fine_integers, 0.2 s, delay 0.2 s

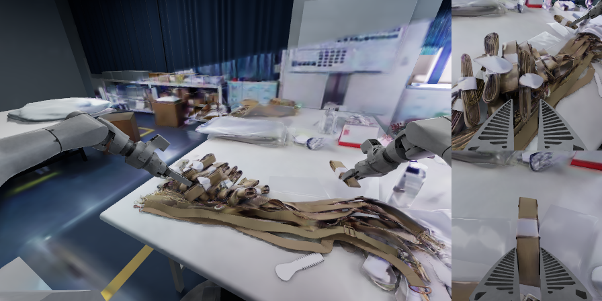R 434 -542 110, 58 -2 -81, -3 -100 1, 42. L 367 187 157, 26 -63 -73, -81 -55 20, 48. Base. Camera -239 24 607, 89 0 -46, -1 -100 -1
43428,-54159,11012,29775,-350,9550,4158,36684,18738,15734,22857,-10988,7406,4818,0,0,0

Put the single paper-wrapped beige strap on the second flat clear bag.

44241,-55260,6738,29685,-740,9497,3621,36929,18196,15065,22835,-10963,7412,4812,-15,-10,-1
